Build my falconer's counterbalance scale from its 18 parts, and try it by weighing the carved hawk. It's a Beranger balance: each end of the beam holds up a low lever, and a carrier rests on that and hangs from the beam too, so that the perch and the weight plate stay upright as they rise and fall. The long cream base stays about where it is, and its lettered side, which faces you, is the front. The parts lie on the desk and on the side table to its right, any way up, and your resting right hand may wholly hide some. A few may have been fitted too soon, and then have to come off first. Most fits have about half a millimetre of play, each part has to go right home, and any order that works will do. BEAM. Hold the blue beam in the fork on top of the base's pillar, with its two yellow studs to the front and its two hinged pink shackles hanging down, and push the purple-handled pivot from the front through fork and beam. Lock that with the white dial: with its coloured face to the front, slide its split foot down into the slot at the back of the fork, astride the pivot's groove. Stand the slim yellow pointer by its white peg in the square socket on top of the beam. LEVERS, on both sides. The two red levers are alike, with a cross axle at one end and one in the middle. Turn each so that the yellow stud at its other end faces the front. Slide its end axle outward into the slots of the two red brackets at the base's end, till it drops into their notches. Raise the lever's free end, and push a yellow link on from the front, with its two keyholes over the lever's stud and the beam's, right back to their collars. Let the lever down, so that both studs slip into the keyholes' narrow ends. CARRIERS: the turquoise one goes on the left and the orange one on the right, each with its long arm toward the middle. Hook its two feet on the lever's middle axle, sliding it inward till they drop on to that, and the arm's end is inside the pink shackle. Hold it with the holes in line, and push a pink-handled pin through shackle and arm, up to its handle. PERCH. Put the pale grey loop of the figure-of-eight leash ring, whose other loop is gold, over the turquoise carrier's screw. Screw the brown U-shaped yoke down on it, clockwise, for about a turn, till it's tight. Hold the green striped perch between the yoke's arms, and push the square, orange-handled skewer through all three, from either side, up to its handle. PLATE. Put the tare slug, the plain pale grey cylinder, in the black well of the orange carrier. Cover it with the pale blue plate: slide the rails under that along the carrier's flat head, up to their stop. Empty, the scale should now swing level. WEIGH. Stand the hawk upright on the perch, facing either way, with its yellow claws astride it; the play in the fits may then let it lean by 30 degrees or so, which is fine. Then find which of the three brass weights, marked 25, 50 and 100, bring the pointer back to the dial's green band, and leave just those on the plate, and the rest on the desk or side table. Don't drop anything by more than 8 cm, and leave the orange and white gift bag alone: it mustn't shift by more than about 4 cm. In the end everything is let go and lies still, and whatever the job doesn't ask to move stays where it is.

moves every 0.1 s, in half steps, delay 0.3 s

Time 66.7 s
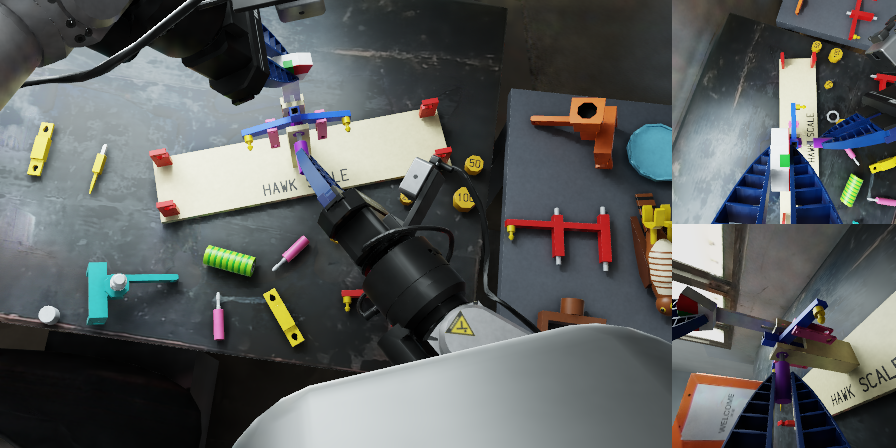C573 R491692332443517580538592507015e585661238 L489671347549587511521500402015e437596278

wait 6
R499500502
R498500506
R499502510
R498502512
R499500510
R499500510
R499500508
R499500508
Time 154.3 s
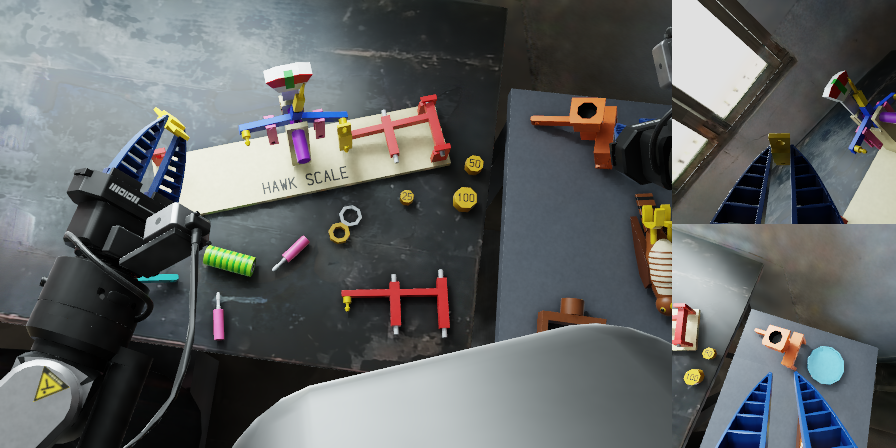C573 R583679335497582557598491519021e615641243 L460663328528508596567570475016e404643208

L520524496488488479490
L513514498494494487490
L515512499495494488490
L513520500492490485490
L518526497489490482490
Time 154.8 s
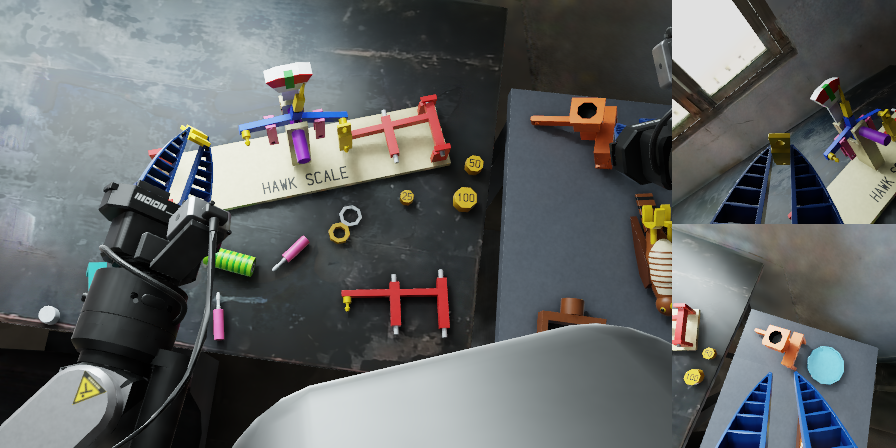C573 R583679335497582557598491519021e615641243 L465668327522511597580555476016e410649208

L511520497492492487490
L511520499492492487490
L513526500490490486490
L515528499488490484490
L513522500492492487490
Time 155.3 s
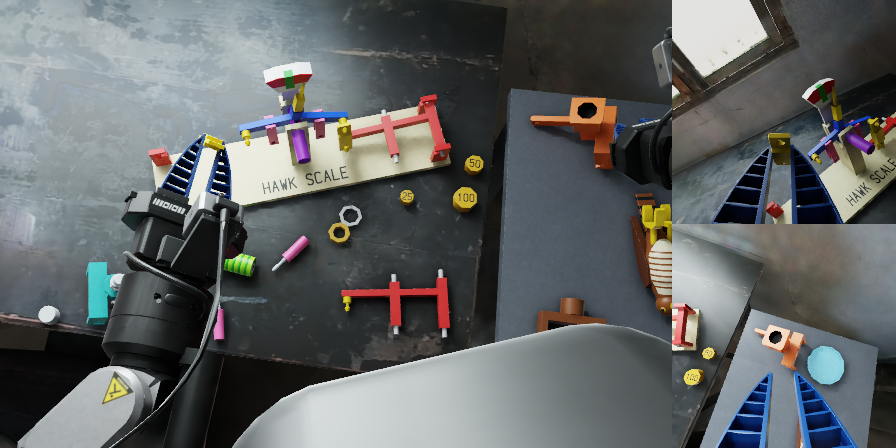C573 R583679335497582557598491519021e615641243 L468672327516515598588542479016e415654208

L510524501492490487490
L510528501490488486490
L513530500490488486490
L513526500491490489490
L510528501489490488490
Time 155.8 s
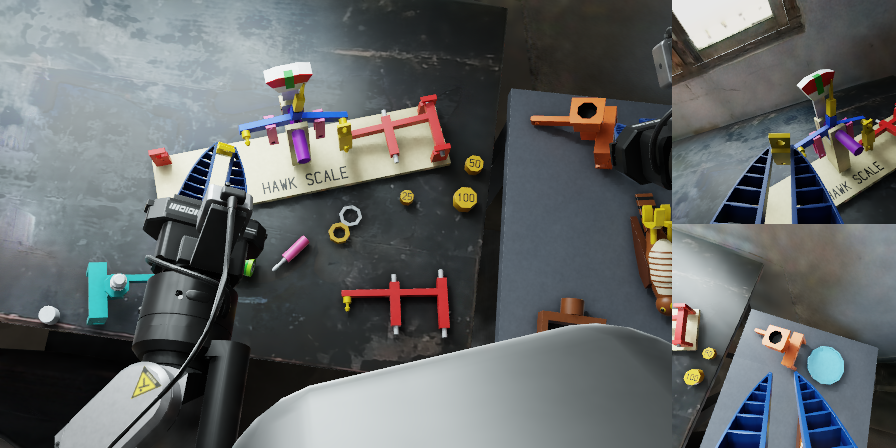C573 R583679335497582557598491519021e615641243 L471678327509521597594529484016e422658209

L510528503490488486490
L509528505490486486490e544518502
L509526505491488489490
L505528504490486491490
L503528505490486491490
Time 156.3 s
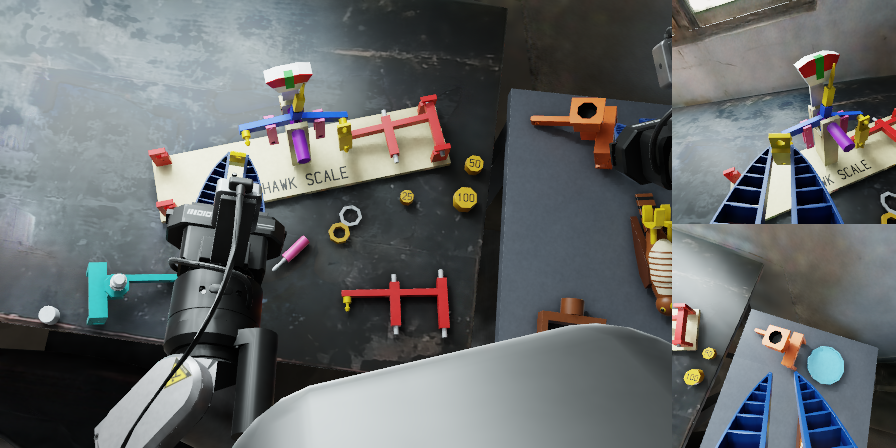C573 R583679335497582557598491519021e615641243 L474685327502529596598517492016e430662210

L504526506491488489490
L502524507492488491490
L502516507494490494490
L502512507494492494490
L499514508494490494490e505500525
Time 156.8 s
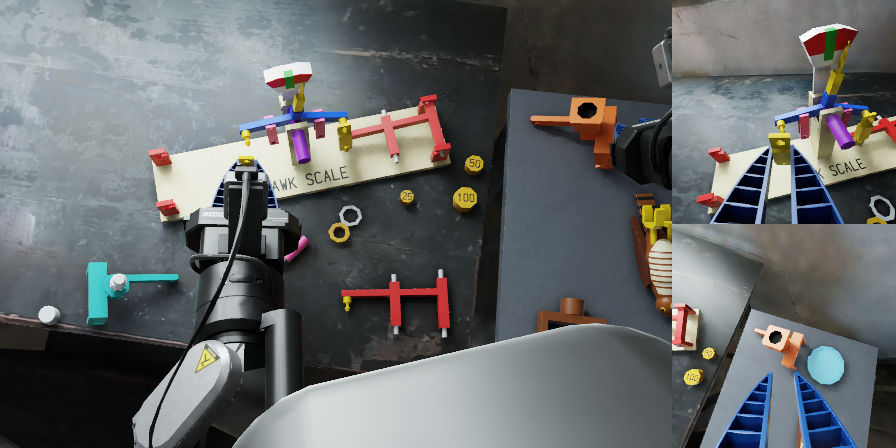C573 R583679335497582557598491519021e615641243 L475692328495537593600508502016e439665211

L499514508495490496490e501500528
L504510508496494499490
L503512505495494496490
L503510505496494494490
L500508506497494497490e499498523
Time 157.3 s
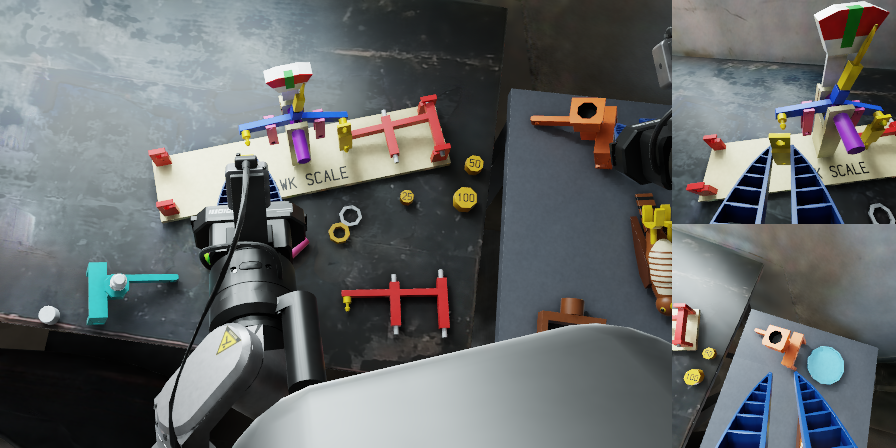C573 R583679335497582557598491519021e615641243 L475696329489543590599504511016e443666216

L500508506497494497490e491496527
L499506508
L498504508498496499490
L498504508
L499502510498496499490e491494527
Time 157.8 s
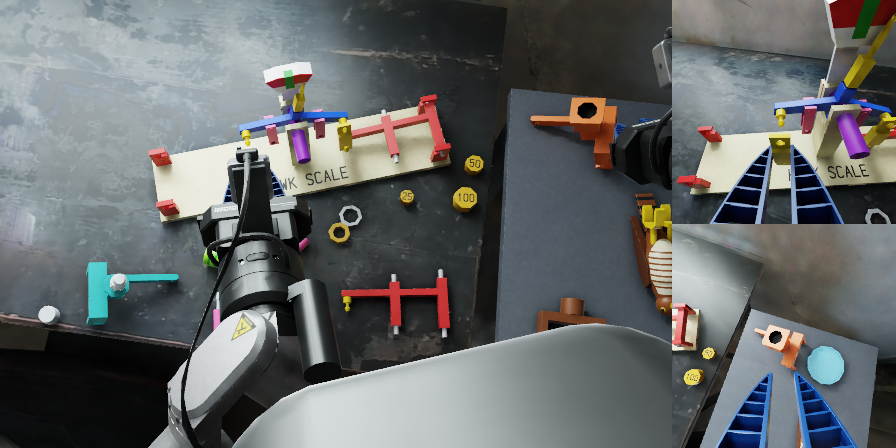C573 R583679335497582557598491519021e615641243 L476698330486546588599501516016e444666219

L497502510e486492531
L498500512498498499490
L499504510
L497502510498496499490
L497502510
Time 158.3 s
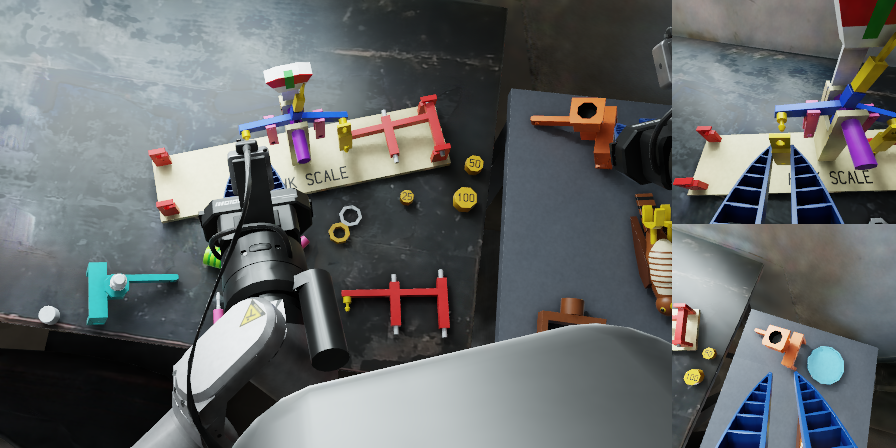C573 R583679335497582557598491519021e615641243 L475699332484548586598500519016e443665224

L499500508498498499490e489492526
L499500504e486492523
L499496504
hold
hold
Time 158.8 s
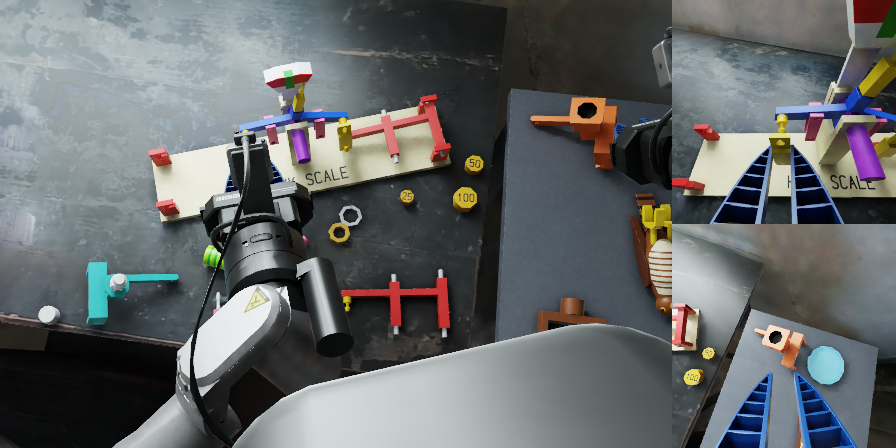C573 R583679335497582557598491519021e615641243 L475700334482550585598499521016e443664227

hold
L500502500
L502502501
L501502503
L501500504
L502500507e491492520
L502498507e488490523
L498498508
